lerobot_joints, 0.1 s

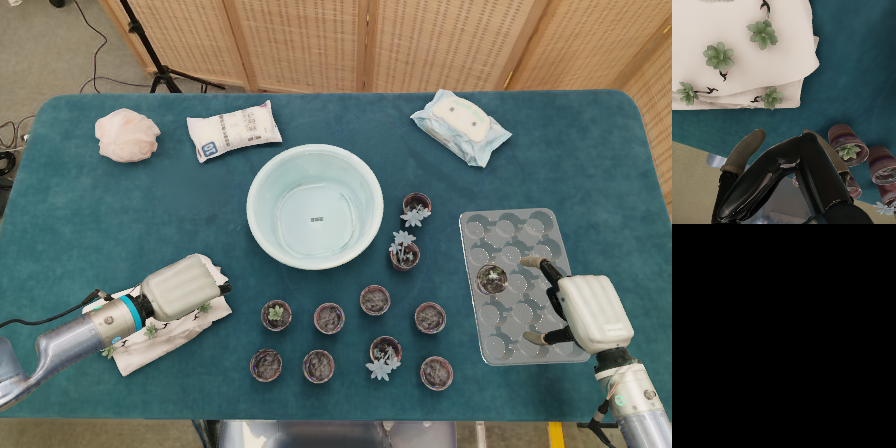R joints 12 -71 3 -100 -81 76 -7, 341 -325 156, 27 63 -72, 94 -1 34, 102, tips -24 72 137, -34 160 141, -29 81 87, -42 78 75, -55 82 61. L joints -50 -69 8 -76 109 49 -2, 388 213 91, -23 -11 -97, 44 -90 0, 38, tips 29 90 118, 49 124 135, 46 76 89, 53 76 66, 69 76 56. Camera 209 -26 859, 37 0 -93, -6 -100 -2
{"right_j1.pos": 11.9, "right_j2.pos": -70.8, "right_j3.pos": 3.4, "right_j4.pos": -100.4, "right_j5.pos": -80.7, "right_j6.pos": 75.6, "right_j7.pos": -7.1, "right_grip.pos": 100, "right_thumb_x.pos": -23.9, "right_thumb_y.pos": 71.8, "right_thumb_z.pos": 136.6, "right_index_x.pos": -34.0, "right_index_y.pos": 159.7, "right_index_z.pos": 141.4, "right_middle_x.pos": -29.2, "right_middle_y.pos": 80.5, "right_middle_z.pos": 87.2, "right_ring_x.pos": -41.8, "right_ring_y.pos": 77.7, "right_ring_z.pos": 74.6, "right_little_x.pos": -55.1, "right_little_y.pos": 81.8, "right_little_z.pos": 60.8, "left_j1.pos": -49.8, "left_j2.pos": -69.3, "left_j3.pos": 7.5, "left_j4.pos": -76.2, "left_j5.pos": 109.1, "left_j6.pos": 49.2, "left_j7.pos": -2.1, "left_grip.pos": 40, "left_thumb_x.pos": 29.1, "left_thumb_y.pos": 90.3, "left_thumb_z.pos": 117.9, "left_index_x.pos": 49.1, "left_index_y.pos": 123.5, "left_index_z.pos": 135.2, "left_middle_x.pos": 46.5, "left_middle_y.pos": 76.0, "left_middle_z.pos": 88.8, "left_ring_x.pos": 53.4, "left_ring_y.pos": 76.3, "left_ring_z.pos": 66.1, "left_little_x.pos": 68.5, "left_little_y.pos": 75.6, "left_little_z.pos": 55.9}

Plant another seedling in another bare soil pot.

{"right_j1.pos": 11.9, "right_j2.pos": -70.8, "right_j3.pos": 3.4, "right_j4.pos": -100.4, "right_j5.pos": -80.7, "right_j6.pos": 75.6, "right_j7.pos": -7.1, "right_grip.pos": 100, "right_thumb_x.pos": -23.9, "right_thumb_y.pos": 71.8, "right_thumb_z.pos": 136.6, "right_index_x.pos": -34.0, "right_index_y.pos": 159.7, "right_index_z.pos": 141.4, "right_middle_x.pos": -29.2, "right_middle_y.pos": 80.5, "right_middle_z.pos": 87.2, "right_ring_x.pos": -41.8, "right_ring_y.pos": 77.7, "right_ring_z.pos": 74.6, "right_little_x.pos": -55.1, "right_little_y.pos": 81.8, "right_little_z.pos": 60.8, "left_j1.pos": -49.0, "left_j2.pos": -71.2, "left_j3.pos": 8.4, "left_j4.pos": -72.6, "left_j5.pos": 110.5, "left_j6.pos": 51.0, "left_j7.pos": -3.7, "left_grip.pos": 48, "left_thumb_x.pos": 29.0, "left_thumb_y.pos": 90.6, "left_thumb_z.pos": 117.5, "left_index_x.pos": 49.1, "left_index_y.pos": 122.9, "left_index_z.pos": 135.1, "left_middle_x.pos": 46.5, "left_middle_y.pos": 76.0, "left_middle_z.pos": 88.8, "left_ring_x.pos": 53.4, "left_ring_y.pos": 76.3, "left_ring_z.pos": 66.1, "left_little_x.pos": 68.5, "left_little_y.pos": 75.6, "left_little_z.pos": 55.9}
